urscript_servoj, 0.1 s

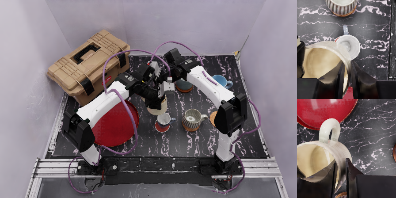R joints 32 110 104 -54 -39 -26, 325 7 190, 0 73 -68, 93 -25 -26, 14. L joints -40 96 89 -52 38 36, 239 -9 199, -8 -73 -68, -99 -1 13, 9. Camera -172 28 947, 52 2 -86, 0 -100 -2
servoj([0.5592, 1.9222, 1.8096, -0.9382, -0.6763, -0.4560]) # right
rq_move(216) # right
servoj([-0.6904, 1.6702, 1.5461, -0.9117, 0.6559, 0.6246]) # left
rq_move(231) # left

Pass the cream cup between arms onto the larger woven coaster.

servoj([0.5555, 1.9183, 1.8080, -0.9437, -0.6797, -0.4527]) # right
rq_move(255) # right
servoj([-0.6827, 1.6628, 1.5631, -0.9467, 0.6616, 0.6522]) # left
rq_move(137) # left
